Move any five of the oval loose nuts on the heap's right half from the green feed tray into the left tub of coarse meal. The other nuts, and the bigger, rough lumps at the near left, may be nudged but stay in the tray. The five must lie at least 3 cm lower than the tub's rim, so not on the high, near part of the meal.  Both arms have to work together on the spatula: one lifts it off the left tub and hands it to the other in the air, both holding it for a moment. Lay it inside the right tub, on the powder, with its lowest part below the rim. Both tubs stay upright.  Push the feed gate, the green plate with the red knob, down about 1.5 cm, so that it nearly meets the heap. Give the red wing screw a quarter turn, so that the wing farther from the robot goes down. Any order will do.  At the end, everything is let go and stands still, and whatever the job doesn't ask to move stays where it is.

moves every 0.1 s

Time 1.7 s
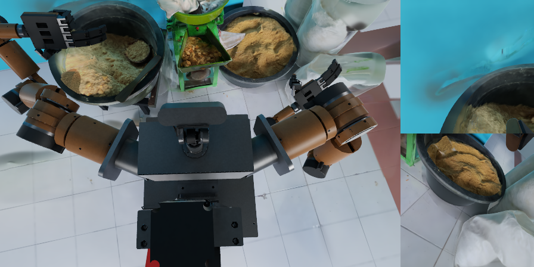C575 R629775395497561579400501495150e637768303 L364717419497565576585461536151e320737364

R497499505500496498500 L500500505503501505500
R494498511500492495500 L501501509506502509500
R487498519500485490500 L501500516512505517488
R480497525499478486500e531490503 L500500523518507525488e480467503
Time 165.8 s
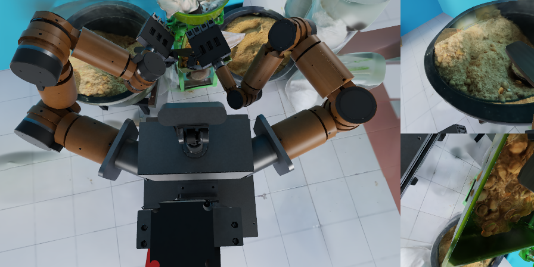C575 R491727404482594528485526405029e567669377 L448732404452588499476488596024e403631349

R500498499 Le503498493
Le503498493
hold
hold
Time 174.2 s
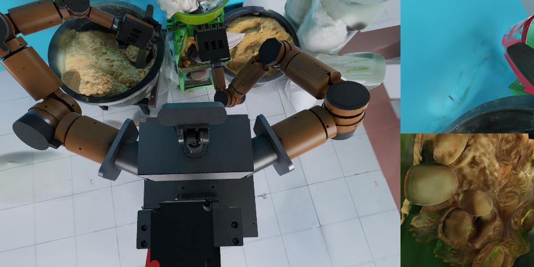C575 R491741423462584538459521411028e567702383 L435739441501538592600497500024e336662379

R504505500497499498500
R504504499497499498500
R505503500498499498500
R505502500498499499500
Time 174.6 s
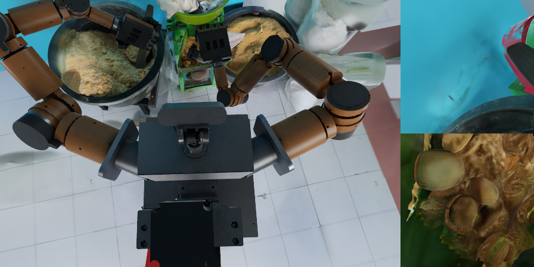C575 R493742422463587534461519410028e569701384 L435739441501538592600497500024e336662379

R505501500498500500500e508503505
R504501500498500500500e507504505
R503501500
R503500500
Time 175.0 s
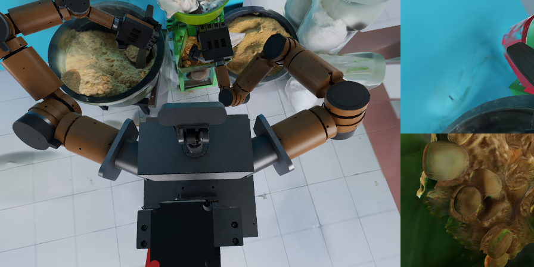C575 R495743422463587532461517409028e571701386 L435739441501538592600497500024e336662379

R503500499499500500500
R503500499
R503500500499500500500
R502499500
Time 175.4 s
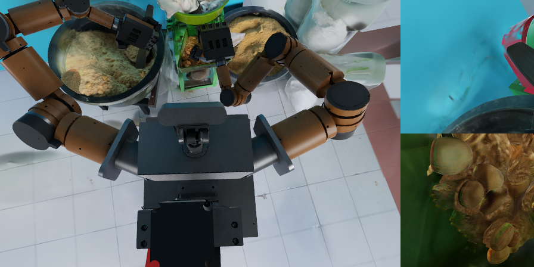C575 R496743422463588531461516409028e572701387 L435739441501538592600497500024e336662379

R502499500
R502500500
R502500500499500500500
R503499500
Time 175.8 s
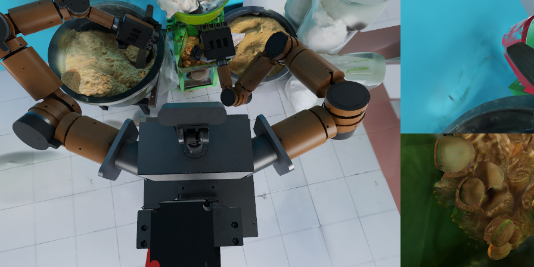C575 R497743422463588530461515409028e573700387 L435739441501538592600497500024e336662379

R503499500
R502500500
hold
R502500500
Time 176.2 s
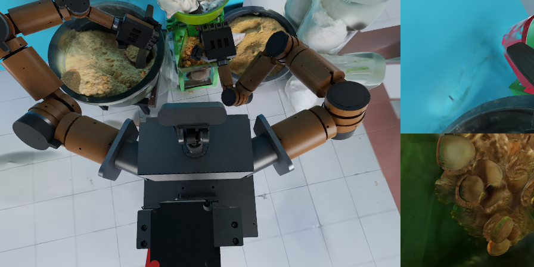C575 R497742422463588530461515409028e574700388 L435739441501538592600497500024e336662379

R503500500
R502500500e505504503
R502500500e505504503
hold
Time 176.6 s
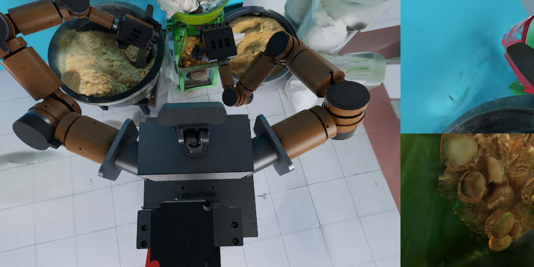C575 R498742421463588530461515409028e575701388 L435739441501538592600497500024e336662379

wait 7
R499500500
R498499500
R498499500
hold
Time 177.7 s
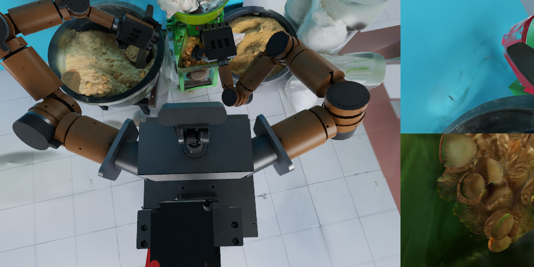C575 R498742421463588530461515409028e574701388 L435739441501538592600497500024e336662379

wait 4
R497500501 L495504502497497499500
R495500502 L489509504494494497500
R494500501500500501500 L481515507489490494500
R494500501501500502500 L475520510485486491500
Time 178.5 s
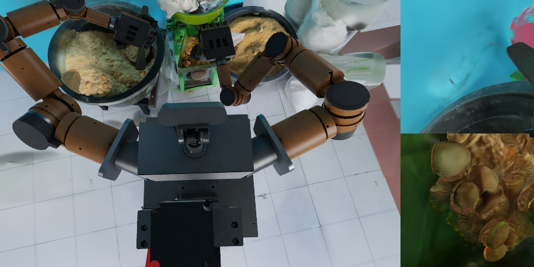C575 R496742422462587530461515409028e573702387 L429744443493550586599490513024e331667378

R495499499 L474521511485485491500
R495499498501500501500 L474522511485485492500
R496498496500501502500 L474522511485485491500
R498496493 L474521510485485491500
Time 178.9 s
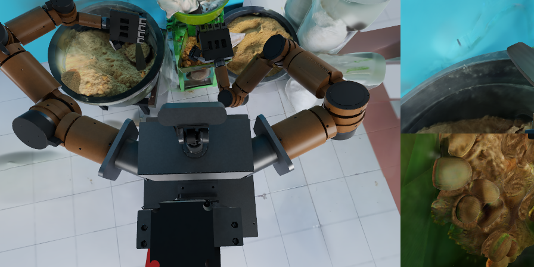C575 R494741420461586531460514410028e571703386 L417753448484570569590482539024e323677377

R499497494498502500500 L479506513485485493500
R500498495497502500500 L485491515485485494500
R500500496497501501500 L493474519487486494500
R500502498497500500500e503504502 L499463522488487495500e511480501
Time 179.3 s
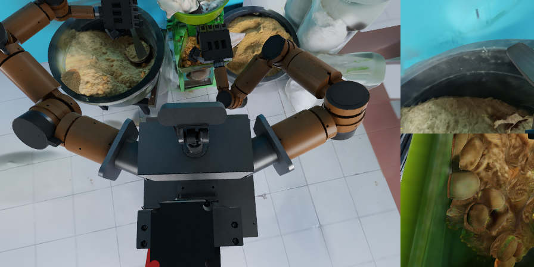C575 R494741418461588529458511410028e571702386 L412747455479586546576485563024e323676377

R501503499496499499500 L504472525494486498500
R502504500496499499500 L508484527500485500500
R502503499496498499500 L509489523500486500500
R502503499495498498500 L508490520500486501500
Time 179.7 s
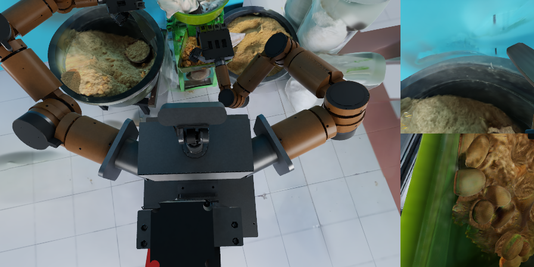C575 R495742418462590523460506408028e573702387 L414739465471588539562486577024e329668378

R503502500494497498500 L508490516500484501500
R503502500494496498500 L508489514500483500500
R502501501497498498500 L506488507500481500500
L504488501500478501500
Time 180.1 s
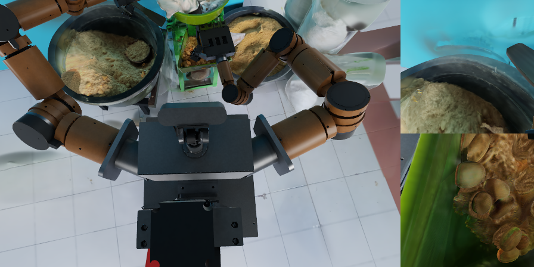C575 R495743418464592514464501407028e577699390 L417734471460588526533487594024e343654376

L504489491501478501500
Re497494498 L504491484501478501500
Re497493498 L506492475500478501500e555464479
L508493469500479501500e561468475
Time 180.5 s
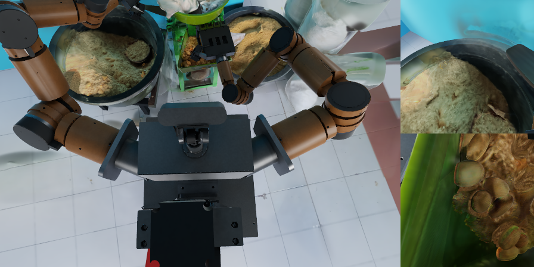C575 R496743418465592514464501407028e576697390 L419730463454588510497487599025e364639369

L509495459500479501500
L509498449500478501500
L512500441501482502500
L516501436501485501500
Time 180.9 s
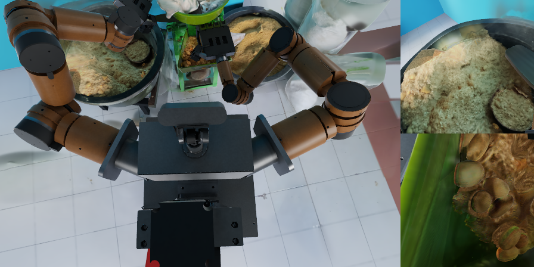C575 R496743418465592514464501407028e576697390 L424730439452588495466487593025e389631357

L519501447500490501500e527499485
L522501457500496501500e514503498
L518502470
L512501483
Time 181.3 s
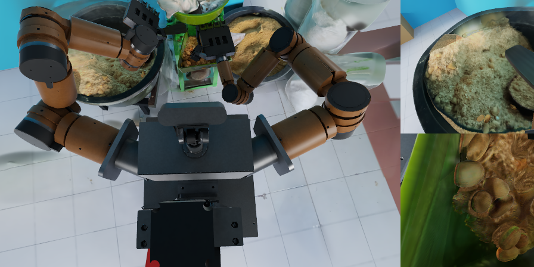C575 R496743418465592514464501407028e576697390 L432731423452587491460487591024e397631352

L505500493e500503505
Re497496498 Le496502508
Re497496498
hold
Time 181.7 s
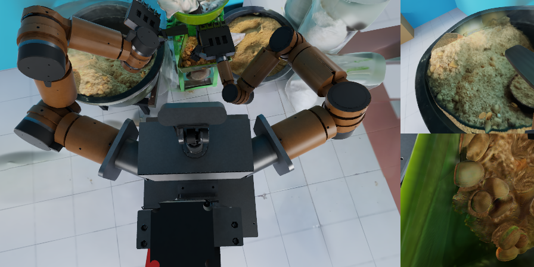C575 R496743418465592514464501407028e576696389 L433731422452587491460487591024e397632353

hold
hold
hold
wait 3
R500500500500500501500
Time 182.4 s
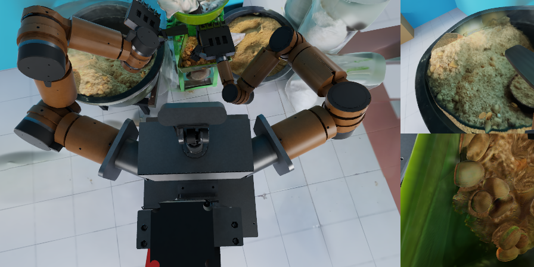C575 R496743418464592514464500407028e576696389 L433731422452587491460487591024e397632353

R499500499500499503500
R498500499500499503500
hold
R500500498499499501500
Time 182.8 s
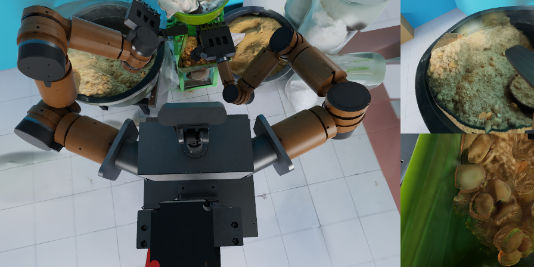C575 R495743417461591513465499406028e576696390 L433731422452587491460487591025e397632353

R500499498
R499499499498499501500
R499500498
R500499498498500501500
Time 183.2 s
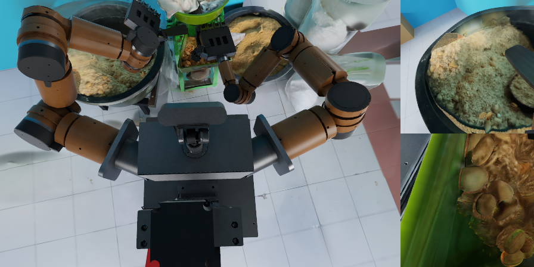C575 R495743416460591511467497406028e577696390 L433731422452587491460487591025e397632353

R499499498
R499500499499499501500
R500500498498499500507
R500500498498499500507e500492500
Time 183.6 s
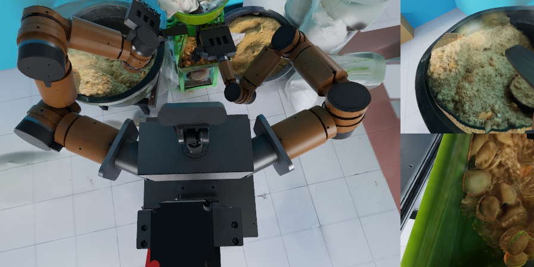C575 R495743415460591508467494406031e578695391 L433731422452587491460487591025e397632353

R500500500500500500500
R500500500500500500500
hold
hold
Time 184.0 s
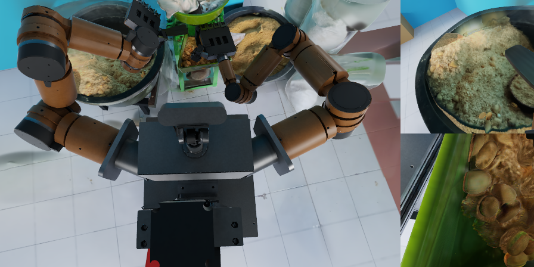C575 R494743415460591507468493406035e578694391 L433731422452587491460487591025e397632353

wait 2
R500500499499500500506
R500499498499500499506
R500498498
R499499499
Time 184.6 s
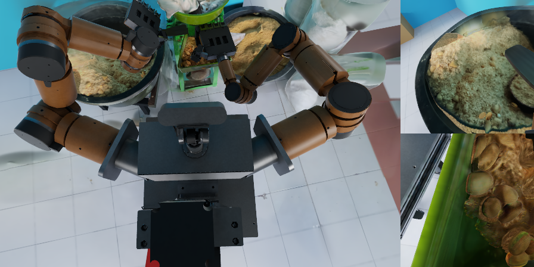C575 R495743415461592506468493406041e578693391 L433731422452587491460487591024e397632353

R500500498499500499500
R500499498498500498500
R500499498
R500499498499500499500
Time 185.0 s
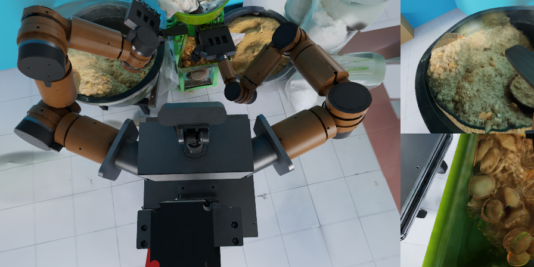C575 R495742414463593504468492406041e578692390 L433731422452587491460487591024e397632353

R500500498498500499500e498490498
R500499497498500499500e498489498
R500498497
R500499498499500499500
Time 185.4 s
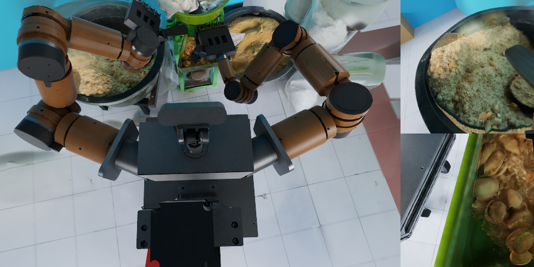C575 R495742413465594502467490406041e577689390 L433731422452587491460487591024e397632353

R500500498498500498500
R500499498498500499512
R500499498499500499512
R500500498499500498500
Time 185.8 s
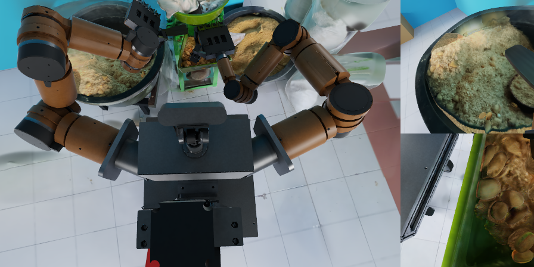C575 R495742412468595500467489406052e577687390 L433731422452587491460487591024e397632353

R500500498498500498500e498489498
R499499498e498488497
R500498498499500499500
R500499498498500498500
